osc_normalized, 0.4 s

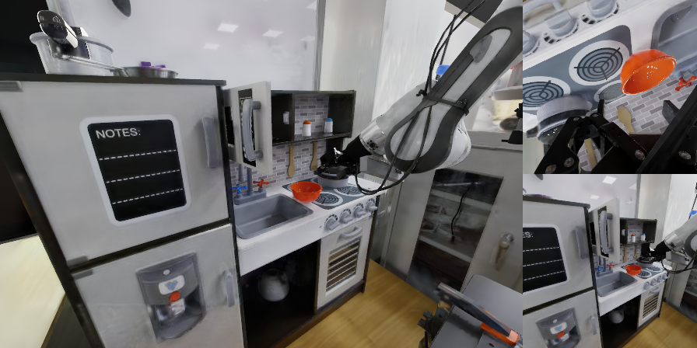R 541 -178 102, 72 8 -69, 26 90 36, 79. Camera 144 334 312, 80 -51 -31, -54 -84 -4

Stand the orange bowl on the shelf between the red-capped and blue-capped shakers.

[0.173, 0.011, -0.232, -0.007, -0.001, 0.001, -0.09]
